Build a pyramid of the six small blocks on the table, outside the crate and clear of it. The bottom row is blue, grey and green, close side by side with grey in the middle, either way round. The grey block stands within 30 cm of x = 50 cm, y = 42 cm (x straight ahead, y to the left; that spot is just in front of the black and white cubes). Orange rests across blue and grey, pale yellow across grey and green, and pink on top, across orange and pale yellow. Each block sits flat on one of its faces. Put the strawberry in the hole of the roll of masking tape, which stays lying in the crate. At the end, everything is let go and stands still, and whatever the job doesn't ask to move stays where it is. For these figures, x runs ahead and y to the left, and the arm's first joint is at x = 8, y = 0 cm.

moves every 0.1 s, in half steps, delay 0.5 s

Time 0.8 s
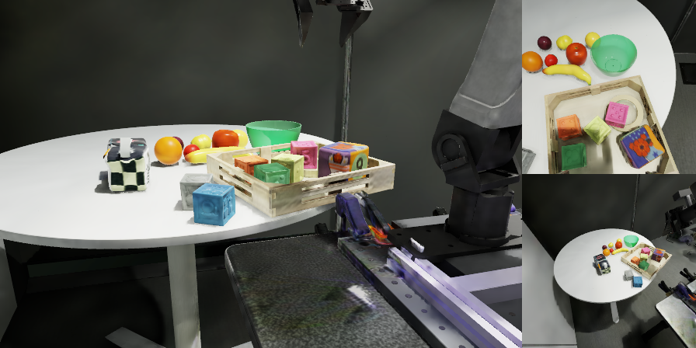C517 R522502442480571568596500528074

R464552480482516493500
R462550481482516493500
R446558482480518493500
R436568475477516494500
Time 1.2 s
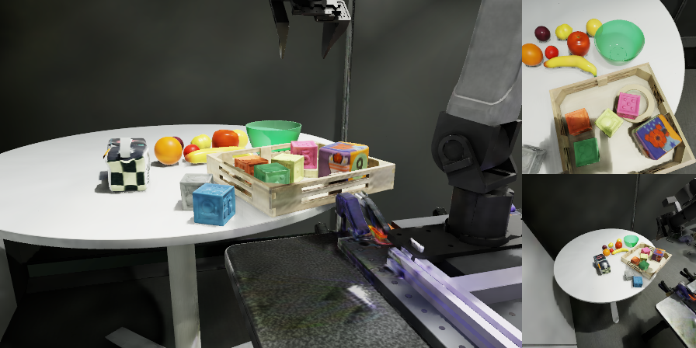C517 R511507440485576563598501522074

R438574473476516492500
R442570474476518492500
R466550482482514493500
R466550482485514495500
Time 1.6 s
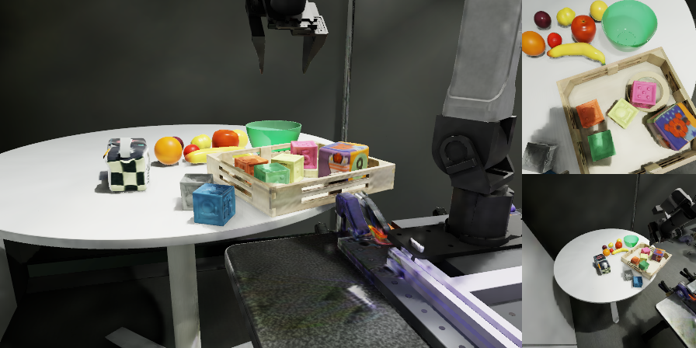C517 R503513437488580558598502517074

R463554478483514495500
R447564477478516494500
R436576471477514494500
R439580469475514495500
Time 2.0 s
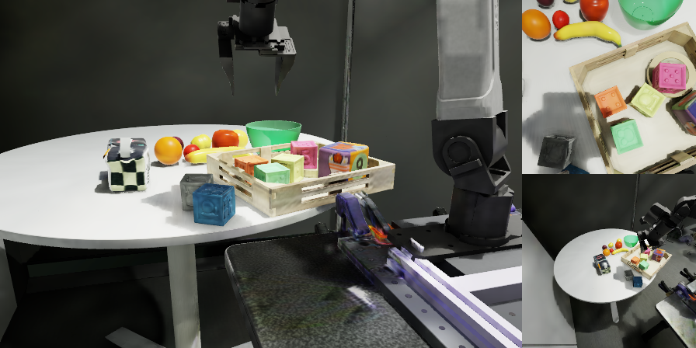C517 R491523435492586550599502513074

R447576467477514494500
R467556474481510495500
R471550477485508495500
R478548478487506494500
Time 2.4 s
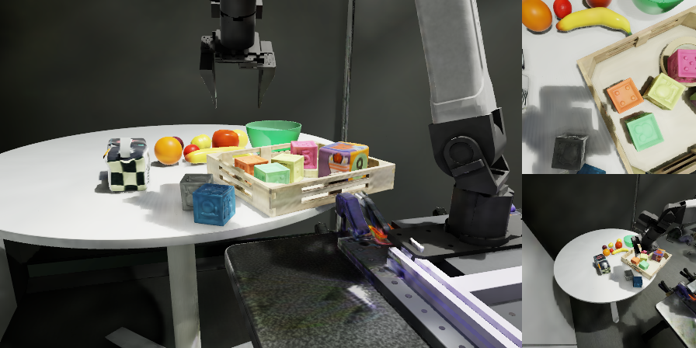C517 R482529433494589545600503507074

R476548480489506494500
R480550479489504494500
R484546481491504494500
R491540483491504496500
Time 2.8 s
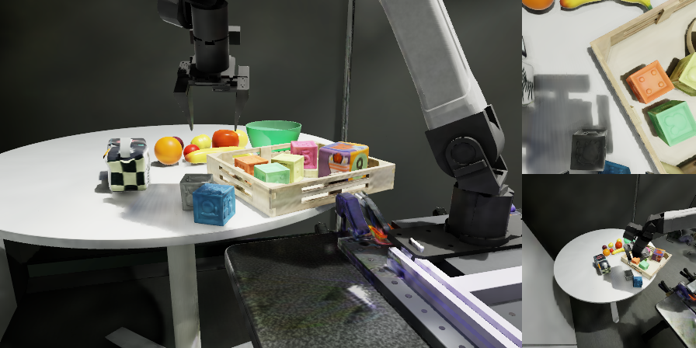C517 R474537431496592539600503503074

R493538487493502495500
R496538489493502495500
R494540491495502495500
R494544491495502495500
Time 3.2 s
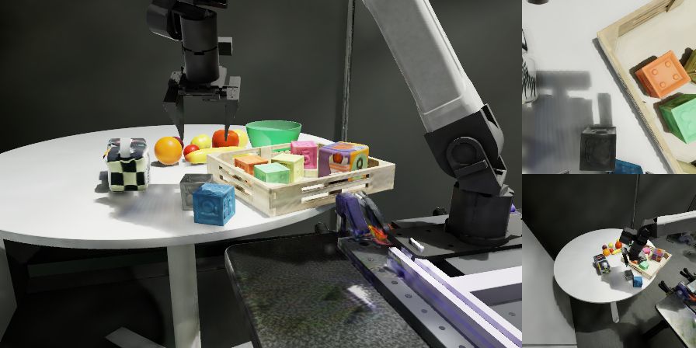C517 R470541429497593536600502501074

R496540491495500495500
R498536490495500495500
R502532489495500495500
R504532489495500495500
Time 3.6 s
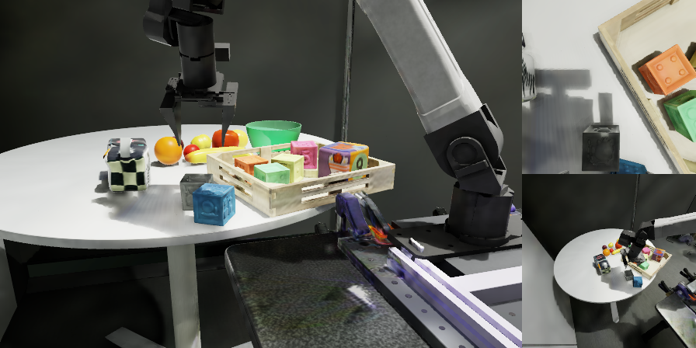C517 R469543429498593536600502500074

R504532489495500495500
R506532487495500493500
R508530486495500493500
R506522489495500495500
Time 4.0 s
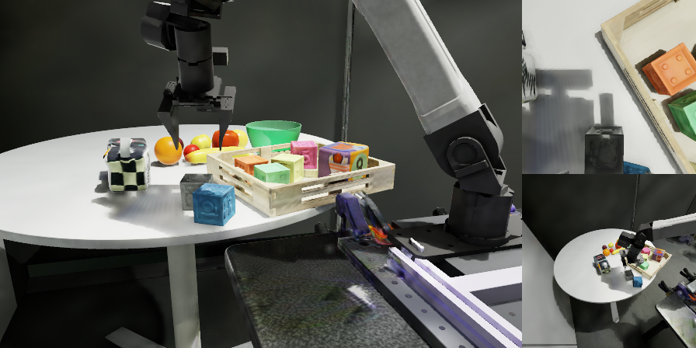C517 R468545429497593536600503500074

R505512495
hold
R500496502
R500496502
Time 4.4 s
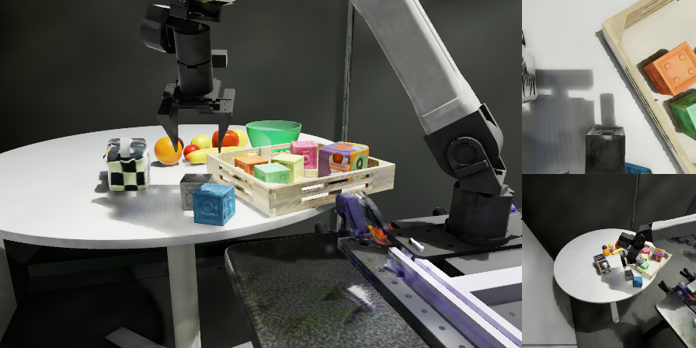C517 R468547428498594535600502500074

R500496502
R500496502
R500496502
hold
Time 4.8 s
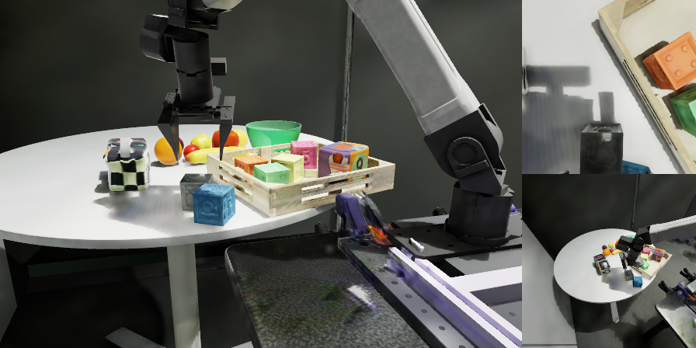C517 R469549427500594534600501500074

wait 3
R493516503500502500500
R483536509
R483536509
R485544509
R487540508502502502500
R487536508503504504500
R493540505
R496540503
R498536502
R498530502
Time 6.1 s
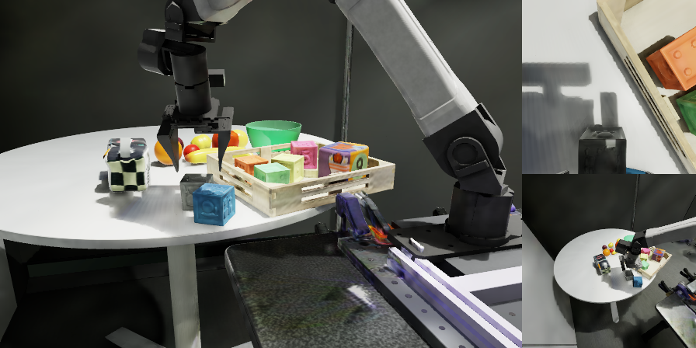C517 R467554428501594533600500499074

R498530502
R500532502
R500534502
R502530502
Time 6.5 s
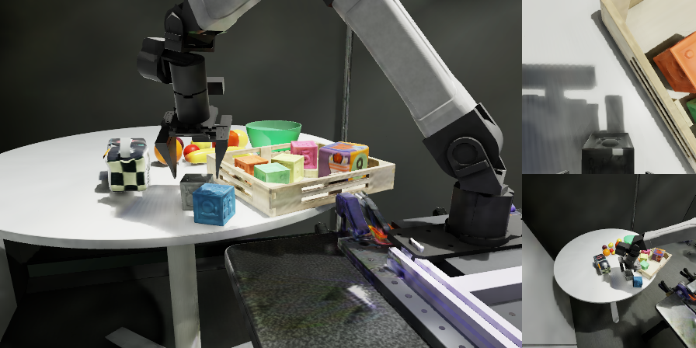C517 R467559429500594533600500498074

R502522502
R502516500
R502512500
R502512500
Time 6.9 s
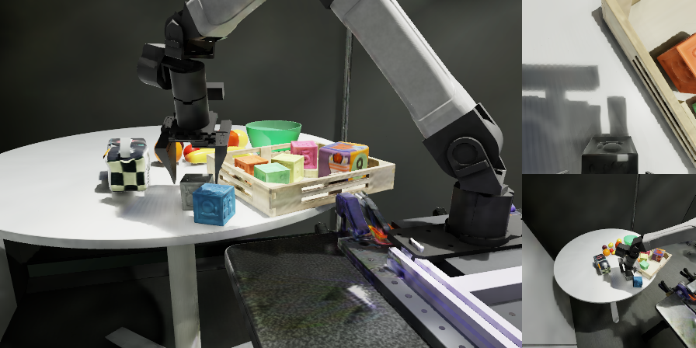C517 R466561429500594533600501498074

R504512499
R502510500
R502506500
hold
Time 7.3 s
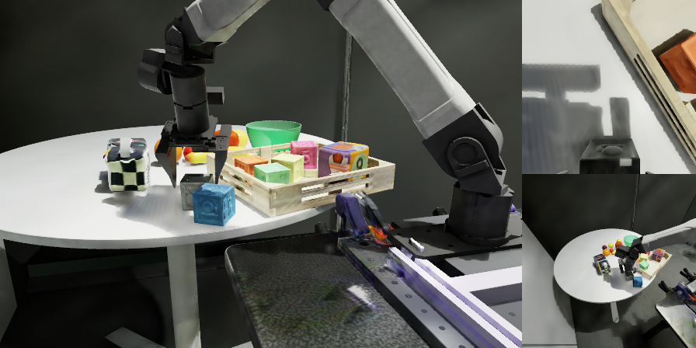C517 R466562429500594533600501498074

hold
hold
R500498502502500500460
R500498502502500500460
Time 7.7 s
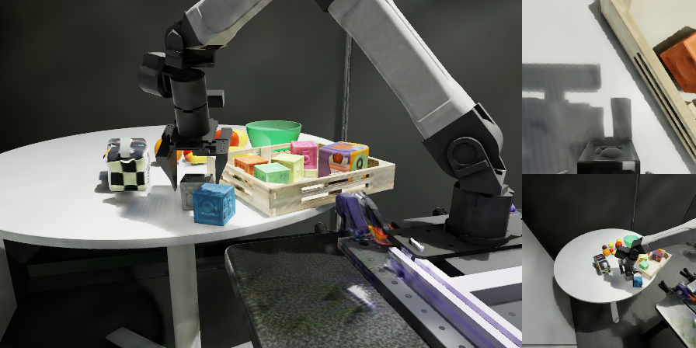C517 R466564429500594533600500498074

R500498502502500500460
R500498500502500500460
R502498500502500500460
R500498500500500500460
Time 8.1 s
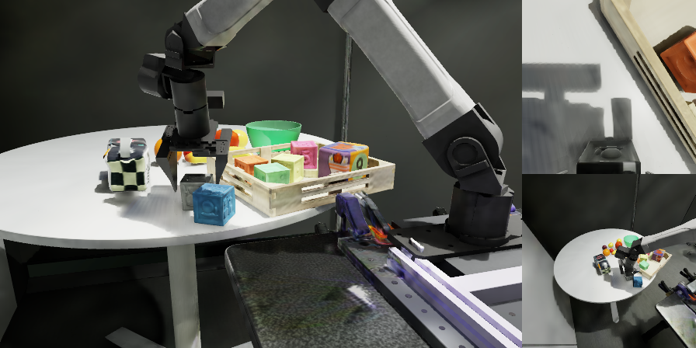C517 R466564429500594533600500498061

R498478500500496500490
R496458501500494500490
R494450501500478500490
R490442500502462502490
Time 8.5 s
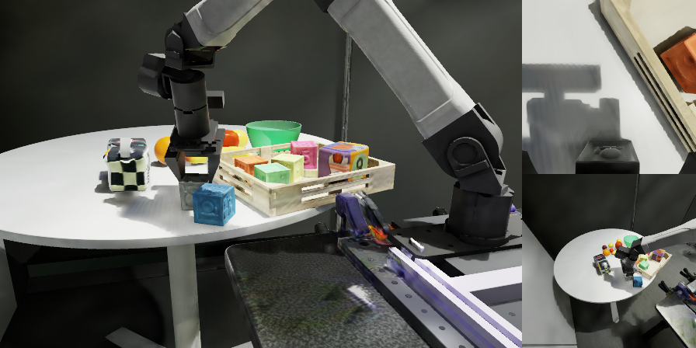C517 R466564429500594533600500497044

R486442499503450504490
R481440495501444506490
R475436495501440508490
R470438493502438510490
R470440491502436510490
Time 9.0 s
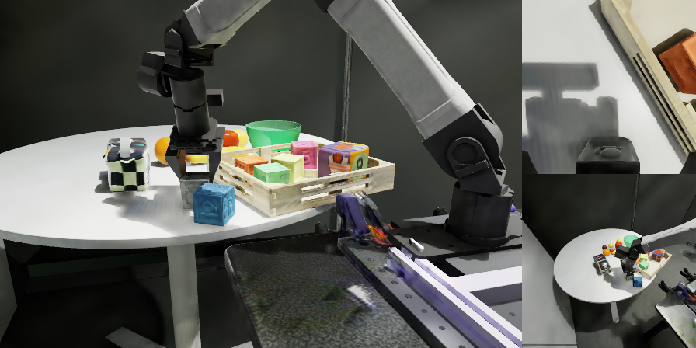C517 R467563429501594533600498503044

R468440490502436512490
R468440490502436512490
R469442487502436512490
R469444486502436510490
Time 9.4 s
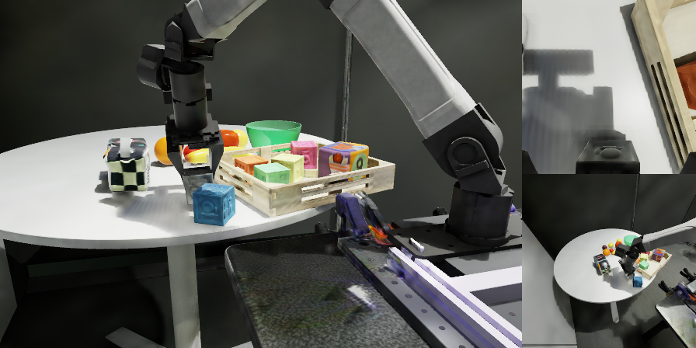C517 R467560428496595532597496524044

R469446486500436510490
R469446486500436512490
R467444486502436512490
R465442486503436514490
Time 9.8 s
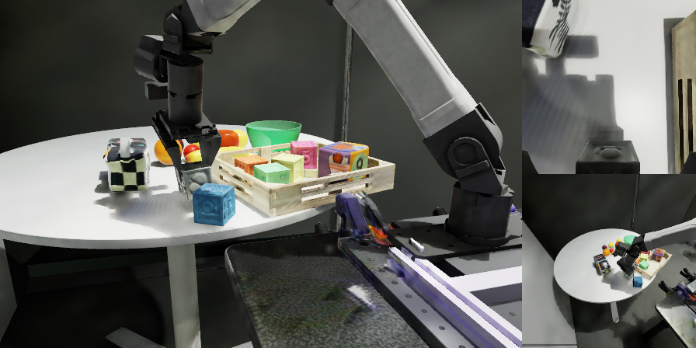C517 R465557427487595527585497553044

R463440485503436514490
R462442481503434514490
R463446476503436514490
R474472470502450512490
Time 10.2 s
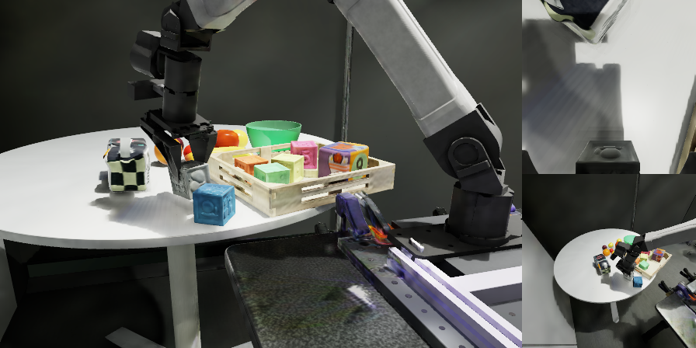C517 R464557424481596520567498574044

R484492470502464510490
R489502474502476510490
R493506485500486510490
R487498496503490514490
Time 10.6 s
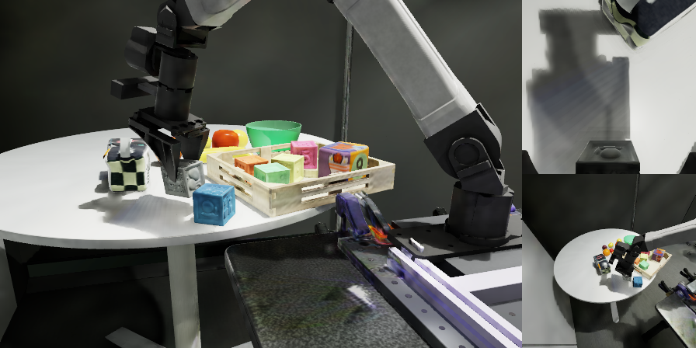C517 R461555422475596513544499590044

R484490503503492516490
R484488503503494516490
R482478503503494516490
R482480503503496514490
